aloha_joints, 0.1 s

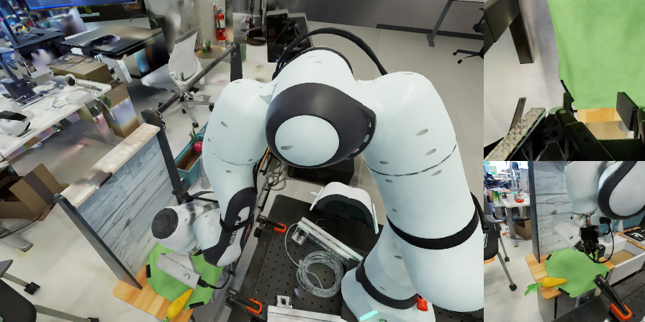R joints 6 35 2 -127 -45 152 142, 487 43 117, -2 -32 -95, 100 -3 -2, 47. Camera 218 343 911, 30 -66 -69, -91 -41 0
[0.103, 0.614, 0.038, -2.223, -0.793, 2.647, 2.483, 0.55]

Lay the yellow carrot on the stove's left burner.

[0.170, 0.681, 0.073, -2.115, -0.718, 2.556, 2.579, 0.64]
